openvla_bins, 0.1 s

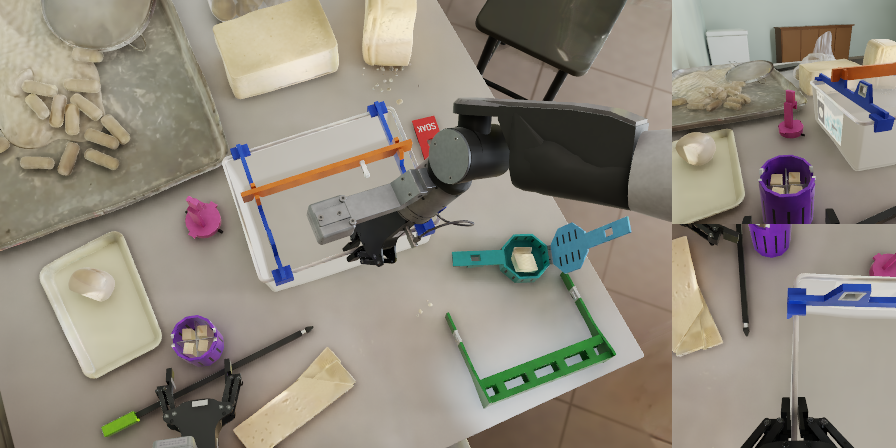R 23 38 916, -46 45 77, -34 -89 31, 6. L -185 204 904, -14 -79 60, 99 -14 5, 70. Camera 968, 0 -33 -94

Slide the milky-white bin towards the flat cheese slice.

128 128 128 128 128 128 0 128 128 128 128 128 128 255
